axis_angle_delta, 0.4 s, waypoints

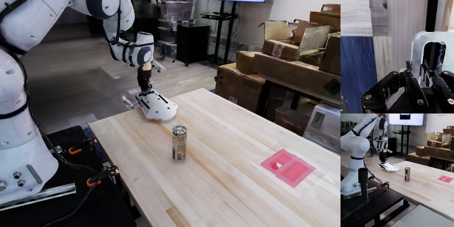R 583 367 42, 0 15 -99, -1 -99 -15, 20. Camera 89 -610 560, 49 70 -52, 82 -57 0

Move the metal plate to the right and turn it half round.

position: -0.4 0.1 1.3; rotation: 0.71 -0.11 -0.70 0.6; gripper: 0.0
